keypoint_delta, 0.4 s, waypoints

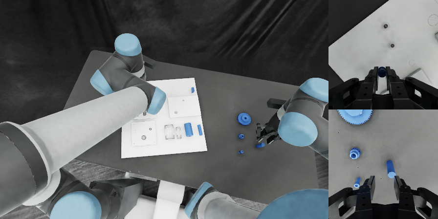R 411 665 138, -1 96 -26, 98 -4 -20, 31. L -111 675 367, 0 100 0, 87 0 -50, 12. Camera 758, 0 93 37, 100 0 0

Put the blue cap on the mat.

R500500500496500501505500499 L394531458490500505511500493
